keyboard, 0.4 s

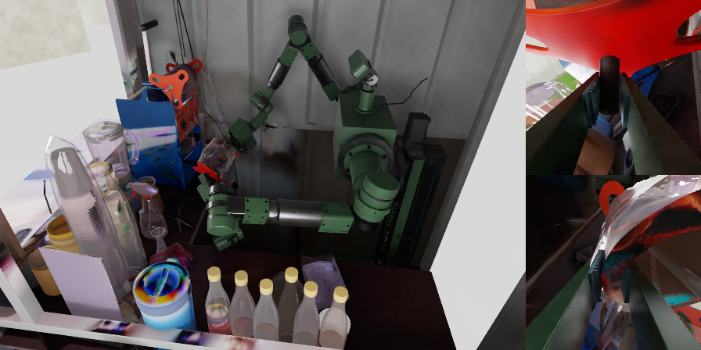R -155 748 1223, -64 47 -60, -26 -87 -41, 17. L -227 776 1113, -51 -20 84, 43 78 45, 17. Camera 905, 0 56 83, 100 0 0

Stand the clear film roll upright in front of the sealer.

R> d5 r26 w6 i6 l4 x17 L> f1 x17
